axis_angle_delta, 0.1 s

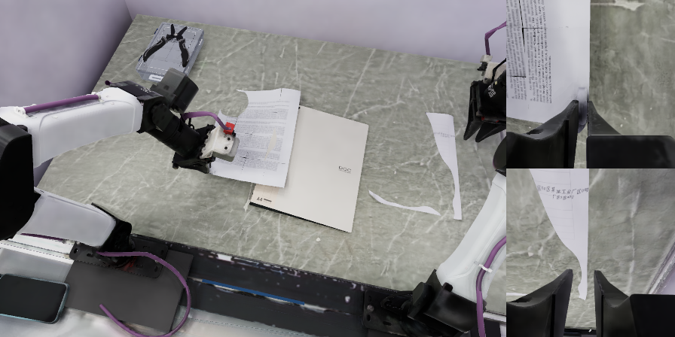R 426 -417 78, 5 1 -100, 0 -100 -1, 23. L 216 169 61, 4 -58 -81, -100 -1 -3, 8. Camera -107 -7 717, 46 10 -88, 21 -98 0

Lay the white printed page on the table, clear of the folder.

right position: 0.0 0.0 0.0; gripper: 2.4
left position: -1.6 4.4 -1.1; rotation: -0.16 0.88 0.45 2.8; gripper: 0.0
